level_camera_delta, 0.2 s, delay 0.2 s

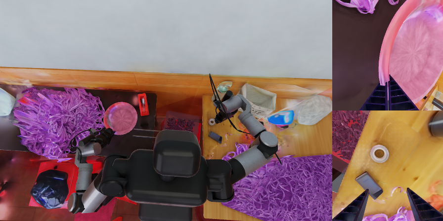R 382 1232 348, 0 100 -1, 88 0 48, 65. L -346 1271 277, 22 80 56, 38 -60 70, 4. Camera 1333, 1 95 32, 100 -1 0

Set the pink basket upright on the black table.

R500500500500500500501 L500528500497503508535
